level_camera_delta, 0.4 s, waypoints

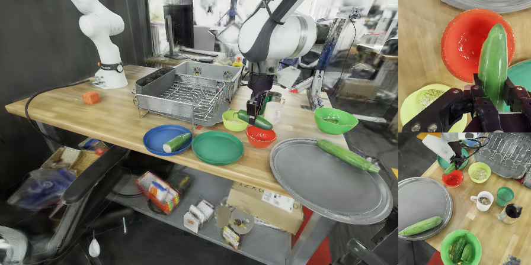R 200 330 591, 3 100 -3, -53 -1 -85, 28. Camera 436, 1 55 83, 100 -2 0

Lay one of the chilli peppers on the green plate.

R393547476494501489499
